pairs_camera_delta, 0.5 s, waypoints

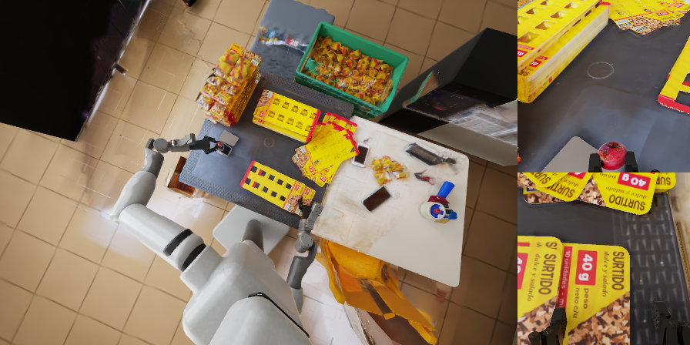R 275 159 954, 30 -62 73, 93 35 -8, 72. L -206 -143 884, 94 -8 33, 12 99 -9, 19. Camera 983, 0 -9 -100

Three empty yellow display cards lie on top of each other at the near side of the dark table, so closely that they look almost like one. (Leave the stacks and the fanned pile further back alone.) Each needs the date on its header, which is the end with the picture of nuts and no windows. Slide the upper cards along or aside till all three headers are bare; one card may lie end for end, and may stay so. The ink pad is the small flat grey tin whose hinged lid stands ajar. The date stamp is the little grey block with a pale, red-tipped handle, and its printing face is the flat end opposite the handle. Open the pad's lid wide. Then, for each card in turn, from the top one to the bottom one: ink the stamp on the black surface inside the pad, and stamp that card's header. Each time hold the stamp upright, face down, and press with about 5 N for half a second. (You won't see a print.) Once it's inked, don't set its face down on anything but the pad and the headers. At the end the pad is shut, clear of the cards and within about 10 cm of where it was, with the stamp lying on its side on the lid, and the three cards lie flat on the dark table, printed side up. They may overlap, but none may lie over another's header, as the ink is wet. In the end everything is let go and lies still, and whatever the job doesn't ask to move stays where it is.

R: position x=-25 y=-12 z=+1 rotation rx=+0.0 ry=-0.1 rz=-1.0 | L: position x=+0 y=+0 z=+0 rotation rx=-0.3 ry=-0.3 rz=+0.0 grip=-19
